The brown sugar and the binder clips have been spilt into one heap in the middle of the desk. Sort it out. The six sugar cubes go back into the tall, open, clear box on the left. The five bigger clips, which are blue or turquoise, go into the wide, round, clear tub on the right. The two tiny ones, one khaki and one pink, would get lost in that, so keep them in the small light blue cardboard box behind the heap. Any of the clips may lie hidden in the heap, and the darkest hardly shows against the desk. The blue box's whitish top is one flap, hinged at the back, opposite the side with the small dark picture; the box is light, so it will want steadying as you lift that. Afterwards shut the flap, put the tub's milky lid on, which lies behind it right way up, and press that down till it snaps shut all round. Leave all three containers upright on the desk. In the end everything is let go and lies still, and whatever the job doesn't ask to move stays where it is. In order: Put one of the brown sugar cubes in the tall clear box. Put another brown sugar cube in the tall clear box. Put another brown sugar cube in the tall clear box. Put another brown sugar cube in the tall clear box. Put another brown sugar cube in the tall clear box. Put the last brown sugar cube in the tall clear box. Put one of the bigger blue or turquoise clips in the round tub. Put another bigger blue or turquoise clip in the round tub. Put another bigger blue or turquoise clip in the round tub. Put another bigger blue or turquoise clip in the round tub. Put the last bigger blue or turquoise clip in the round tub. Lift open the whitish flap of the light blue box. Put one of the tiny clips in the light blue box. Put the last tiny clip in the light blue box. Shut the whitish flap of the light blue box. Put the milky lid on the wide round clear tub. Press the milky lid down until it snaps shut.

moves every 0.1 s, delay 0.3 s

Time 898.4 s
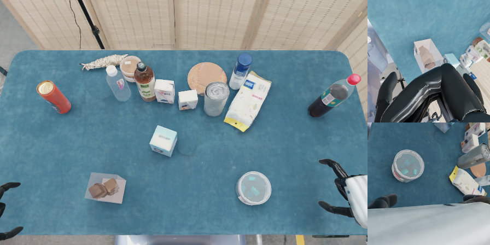C569 R586654269445575536494453588095e584630150 L396660255555576535499459591100e417626145

hold
hold
hold
hold
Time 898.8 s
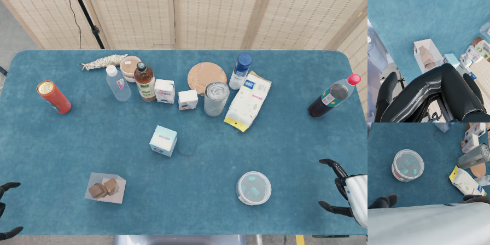C569 R586654269445575536493453588095e584630150 L396660255555576535499459591100e417626145

hold
hold
hold
hold
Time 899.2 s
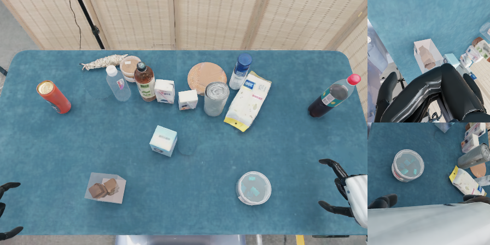C569 R586654269445575536493453588095e584630150 L396660255555576535499459591100e417626145

hold
hold
hold
hold
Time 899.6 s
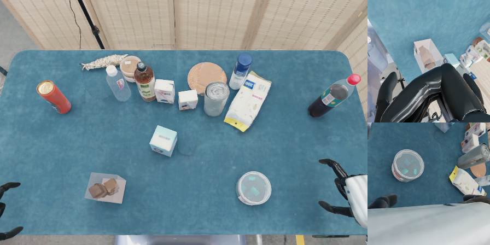C569 R586654269445575536493453588095e584630150 L396660255555576535499459591100e417626145

done
